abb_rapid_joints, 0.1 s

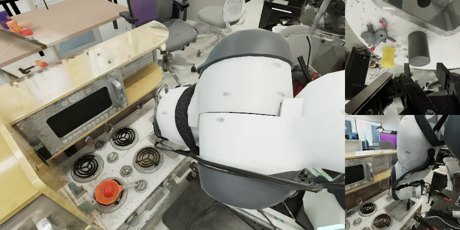R joints 49 76 -39 -113 77 183 17, 582 -134 107, 34 -55 -77, 85 53 -1, 42. Camera 204 388 755, 46 -47 -75, -71 -70 0
MoveAbsJ [49.1,75.5,-38.9,-113.0,77.3,182.8,17.0], vmax, fine, tool0;
g_MoveTo 42.1;

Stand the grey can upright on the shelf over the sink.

MoveAbsJ [50.0,76.9,-39.1,-112.5,77.5,183.3,18.1], vmax, fine, tool0;
g_MoveTo 41.5;
